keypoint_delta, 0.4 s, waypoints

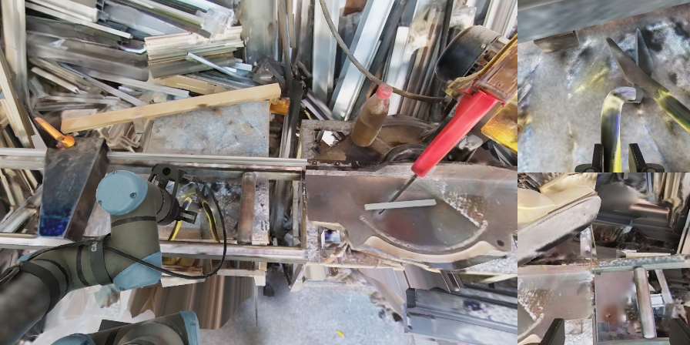R 717 341 201, 4 88 48, 99 1 -11, 88. L -223 724 283, 7 96 25, 96 1 -29, 25. Camera 763, -2 87 49, 100 2 0

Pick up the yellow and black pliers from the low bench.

R500500500 L508376499480500504527501492
